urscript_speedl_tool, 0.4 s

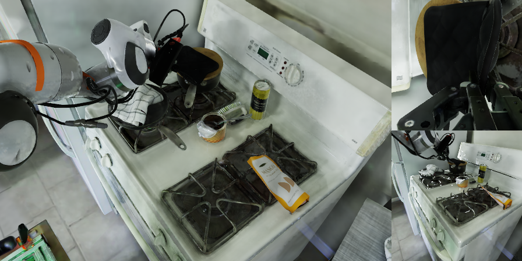R -71 681 849, 47 72 51, -50 69 -52, 10. Camera 863, 0 77 64, 100 0 0

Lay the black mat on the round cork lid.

speedl(in_tool([0.001, -0.001, 0.001, 0.00, 0.00, 0.00]), a=5)
rq_move(255)
